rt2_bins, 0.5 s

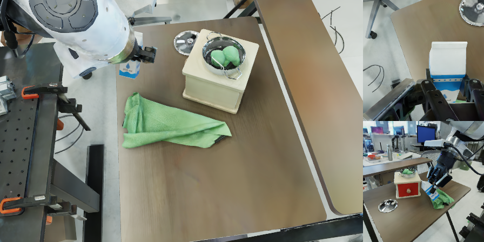R 523 194 132, 6 52 -85, 96 -28 -10, 37. Camera 613 -237 624, 3 46 -89, 100 -6 0

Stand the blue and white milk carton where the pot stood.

0 113 206 116 203 98 127 254
